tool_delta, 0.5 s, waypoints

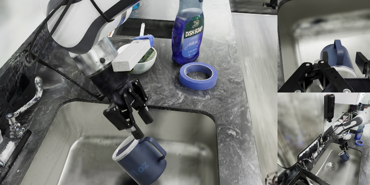R 11 505 517, 53 80 -29, -37 -9 -92, 54. Camera 528, 0 62 79, 100 0 0

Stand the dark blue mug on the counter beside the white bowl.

R490501548500500500499
